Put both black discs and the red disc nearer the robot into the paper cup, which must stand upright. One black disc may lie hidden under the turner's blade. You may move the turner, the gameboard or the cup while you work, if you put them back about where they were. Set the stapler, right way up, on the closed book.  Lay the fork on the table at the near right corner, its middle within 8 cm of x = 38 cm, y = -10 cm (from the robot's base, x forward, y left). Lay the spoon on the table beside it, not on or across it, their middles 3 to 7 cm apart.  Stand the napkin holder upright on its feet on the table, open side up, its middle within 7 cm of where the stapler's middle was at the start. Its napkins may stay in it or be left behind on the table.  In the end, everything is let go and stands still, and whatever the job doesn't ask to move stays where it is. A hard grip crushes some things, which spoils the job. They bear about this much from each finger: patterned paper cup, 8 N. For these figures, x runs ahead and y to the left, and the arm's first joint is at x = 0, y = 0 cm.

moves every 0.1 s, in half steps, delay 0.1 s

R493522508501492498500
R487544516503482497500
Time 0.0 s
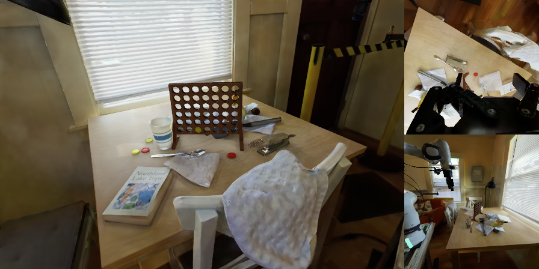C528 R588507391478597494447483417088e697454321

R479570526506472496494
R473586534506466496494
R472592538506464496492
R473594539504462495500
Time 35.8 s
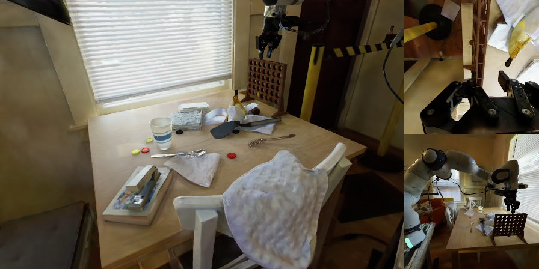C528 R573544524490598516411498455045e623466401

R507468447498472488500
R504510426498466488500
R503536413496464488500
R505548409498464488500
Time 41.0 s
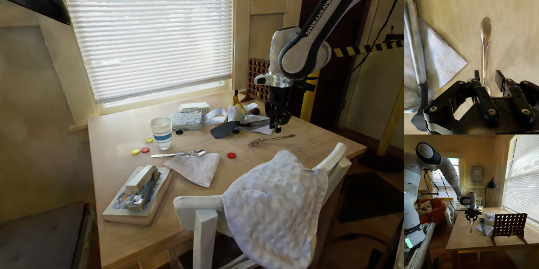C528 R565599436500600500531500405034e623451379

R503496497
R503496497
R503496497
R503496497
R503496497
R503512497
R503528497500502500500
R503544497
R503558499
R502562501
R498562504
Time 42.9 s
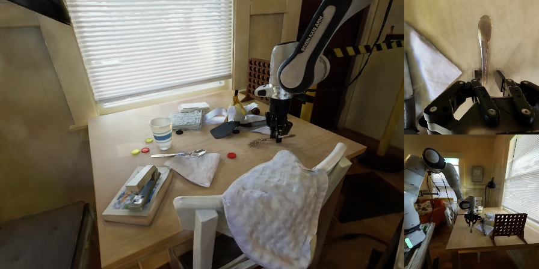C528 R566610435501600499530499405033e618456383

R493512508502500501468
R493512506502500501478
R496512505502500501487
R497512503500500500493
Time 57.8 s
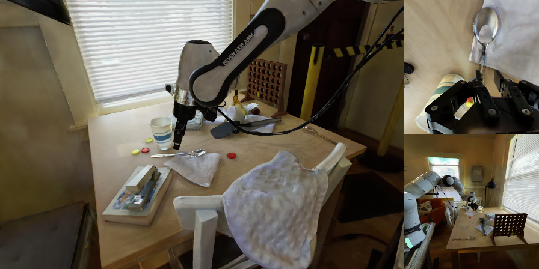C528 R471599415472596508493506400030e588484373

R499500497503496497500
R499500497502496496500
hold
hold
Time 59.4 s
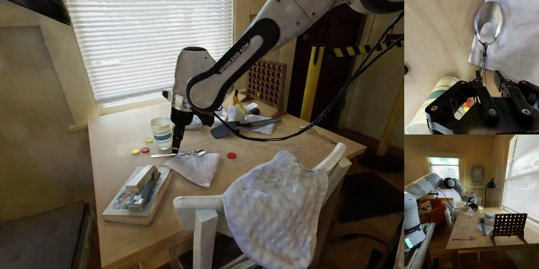C528 R469604415474596508496507400030e586490374

R478534512
R482522512
R487512510
R492510510
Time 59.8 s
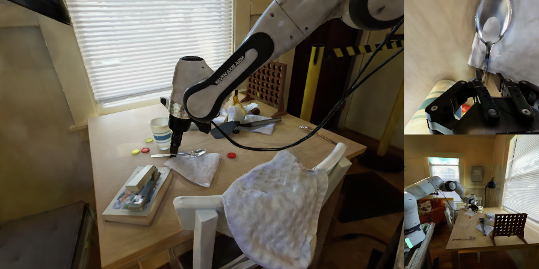C528 R467609415473596508496507400030e584496374

R497510507
R499510508
R501510507500504500470
R501510507501504498470
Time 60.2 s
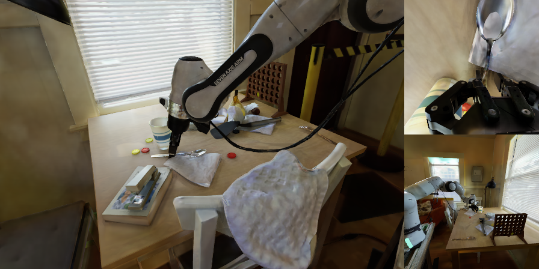C528 R466609416473596508496507400028e583497374

R503510508501504498473
R503510508500504500482
R503510508500504500487
R504510506500504500488
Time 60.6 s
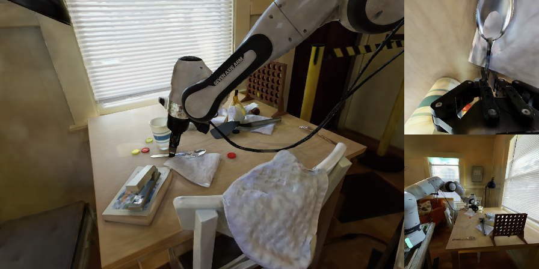C528 R465609416473596508496507400012e583497374

R504510506500504500488
R504510506
R504510506
R504510506
R505510504
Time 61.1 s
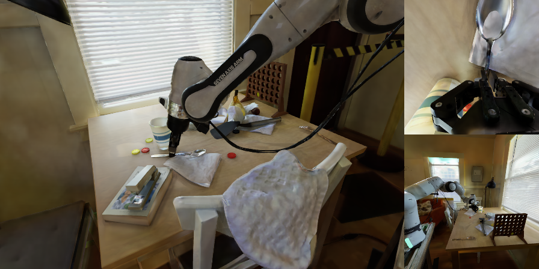C528 R465609416473596508495507400012e583497374

R505510504
R505510504
R505510504
R505510504
R510492502
R514476502
R524456499
R533436492
R538424487
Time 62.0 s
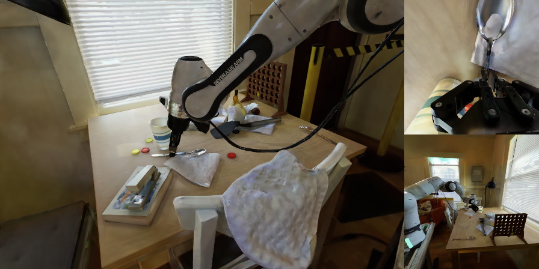C528 R466609417473596509494507400012e583496375

R541416480
R536428480
R532446480
R529462482
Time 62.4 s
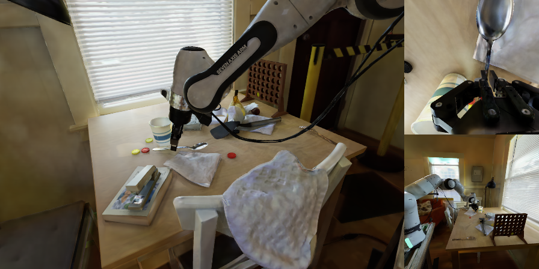C528 R468602417473596509494507400012e585491374

R525470482
R520472482
R518470483
R515472484
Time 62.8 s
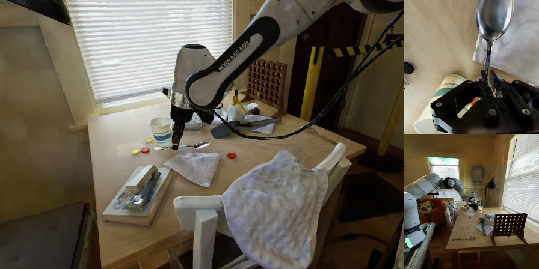C528 R469601417473596509494507400012e586488374

R514480486
R515494489
R513506495
R507512499
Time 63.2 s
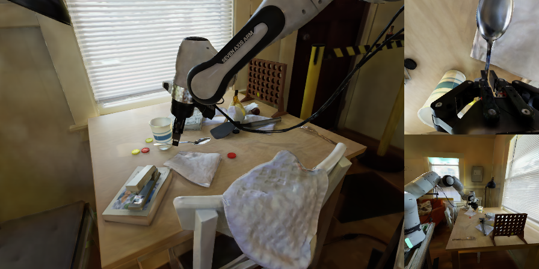C528 R471596415473596509494507400012e588484373

R502512501
R495506502
R492502503
R492500503
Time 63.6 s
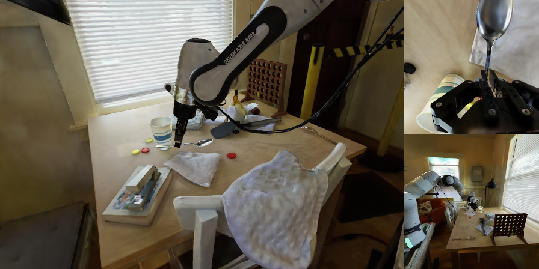C528 R472598415473596509494507400012e588484373

R492500503
R492500503
R492502503
R492502503
R492502503
R493502501
R495504502
R497506501
R500504500
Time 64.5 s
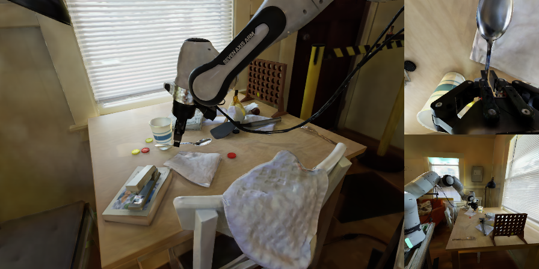C528 R471597415473596509494507400012e588484373

R500502500
hold
hold
hold
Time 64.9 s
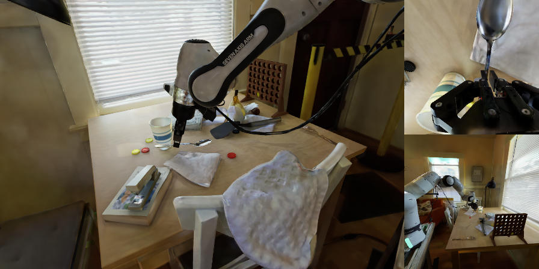C528 R471598415473596509494507400012e588485373

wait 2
R525500502499506497490
R549500507499512497490
R576500509500518500490
R601498513500524500490
R614490512500526500490
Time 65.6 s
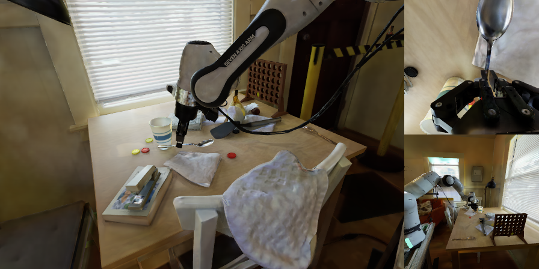C528 R474600417474596509491507401012e588483373

R624484509500528500490
R626480508499530502490
R627480506499530502490
R628480504499532502490
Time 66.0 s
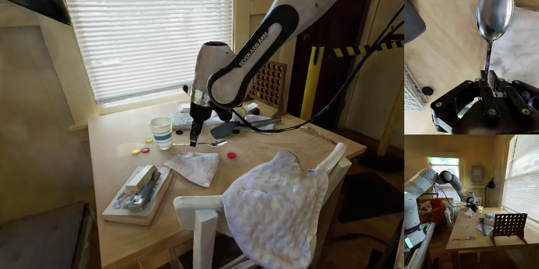C528 R487601420475596512481507402012e592476373

R628480503501532503490
R627480502501532503490
R625480501501530503490
R625480501501530503490
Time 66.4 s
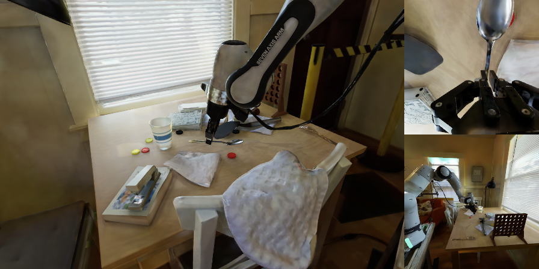C528 R502601423477596515470508405012e597469371

R624478503501530503490
R624478503500532504490
R622478502500532504490
R620478501500532504490
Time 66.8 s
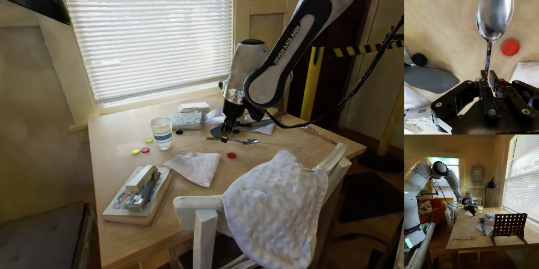C528 R517601425480596518459508409012e602463369

R620478501500530504490
R618478501500530504490
R618478501500530506490
R616478502500532506490
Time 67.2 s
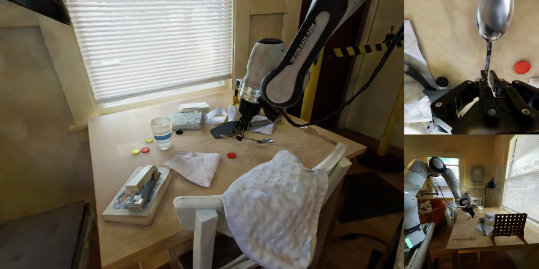C528 R531601428483596520449509414012e606459368

R616478502500532506490
R614478501500532506490
R615478499500530506490
R613478498500530506490
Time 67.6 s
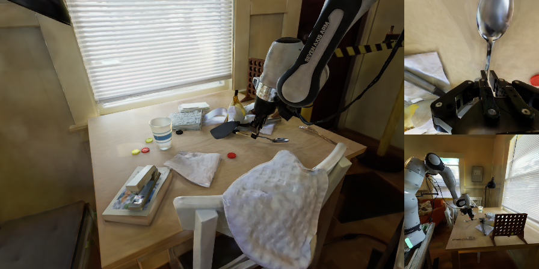C528 R546601430485596522439509421012e610455368

R613476498500530506490
R610476500500530506490
R610478500501530507490
R608478499501530507490
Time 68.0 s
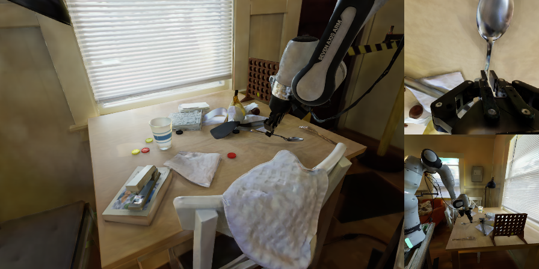C528 R560601433488596524431509429012e614452368

R609480497501532507490
R607480496501532507490
R606480495501530509490
R605480497499530508490
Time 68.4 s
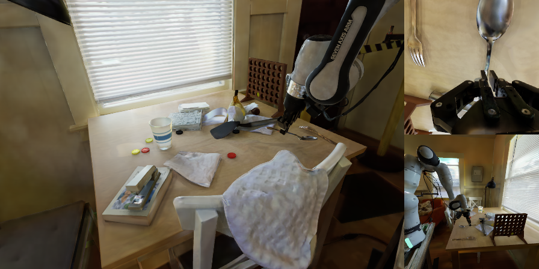C528 R575601435492596526423511437012e618450367

R605480497499530508490
R604480499501530509490
R598482499501530509490
R576482494501524509490
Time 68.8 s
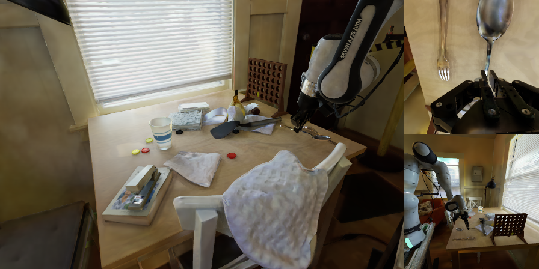C528 R589601437495596527416511446012e621448368

R557498493501520509490
R540508492501516509490
R531514493501514509490
R522516494501510507490
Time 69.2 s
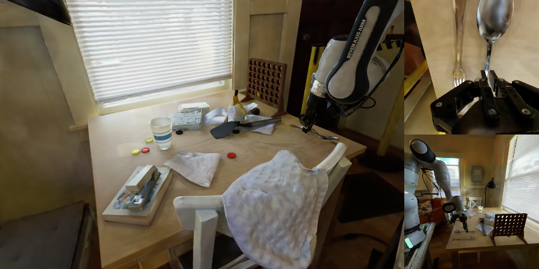C528 R596603438496596527413510452012e624448371

R516518493501508507490
R511518494504508506490
R509518493504508506490
R509514495503506503490
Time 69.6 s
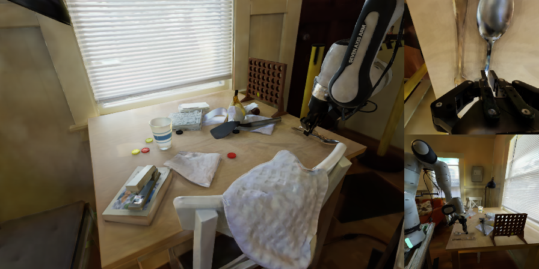C528 R598606438495596526412509453012e623450375

R507514494502506505490
R505512498502506505490
R506506502502506505490
R505502504503506503490
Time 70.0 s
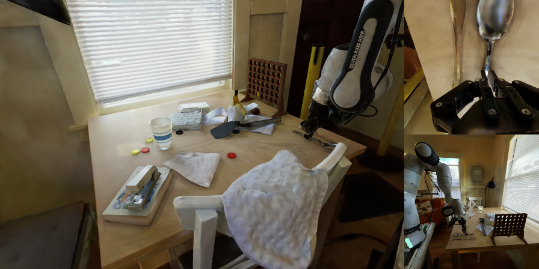C528 R598609437495596526412508453012e622451377

R506500502503506503518
R506498502503506503518
R506498500503506503518
R506500500503506503510
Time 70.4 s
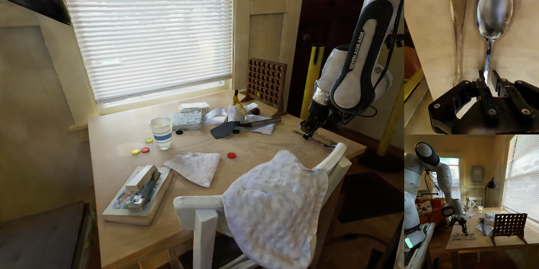C528 R598609437495596527412508454024e621452378

R505500498501506503500
R505500498
R506500496
R506500496
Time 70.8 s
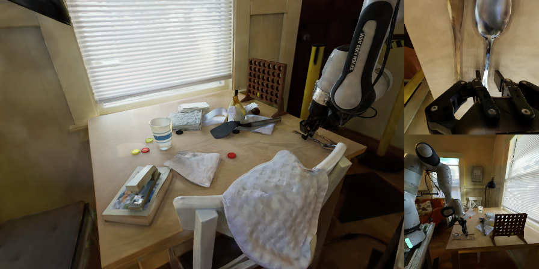C528 R598609437494596528411507456030e621452378

R506500496
R506500496
R503500497
R503500497
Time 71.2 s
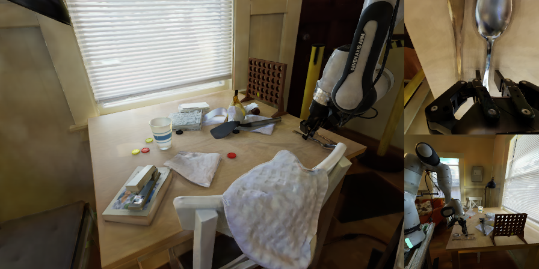C528 R598609437494596528410507456030e621452378

R503500497
R503500497
R503500497
R503500497
R503500497
R503500497
R503500497
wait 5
R493476495
R487454495498496499500
R462446487496490498500
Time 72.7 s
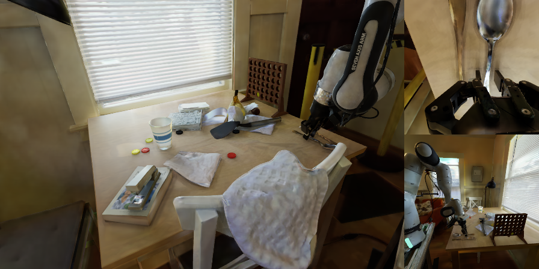C528 R599609437495596527410508456030e622451377

R433440484498484499500
R408448478496480500500
R396460479496478500500
R391470486496478500505
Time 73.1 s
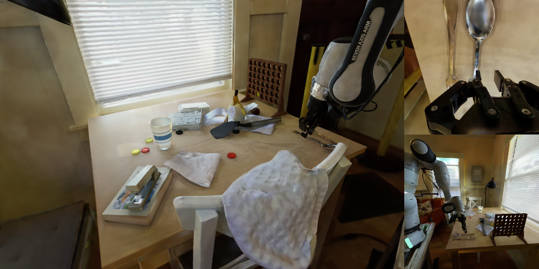C528 R593604432496597523414508449030e624448370

R391476492496478498505
R392478495496478498505
R388480493496476498500
R386482493496476498500
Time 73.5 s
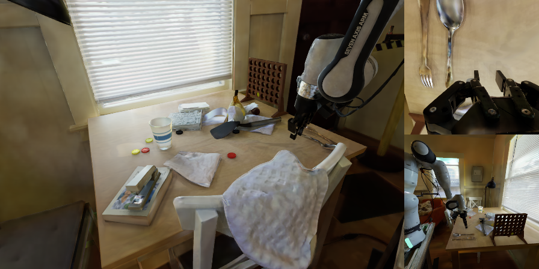C528 R581602427495598519420507440036e623447366

R385486492495476496500
R383490491495476496500
R381492490497474497500
R379496490497474497505
